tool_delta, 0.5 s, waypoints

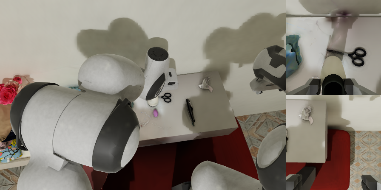R 486 692 374, 0 100 -1, 99 0 14, 78. L 49 828 433, 0 100 1, 99 0 14, 30. Camera 947, 0 89 45, 100 0 0

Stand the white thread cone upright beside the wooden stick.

R500500500500500500501 L497499471500498500495
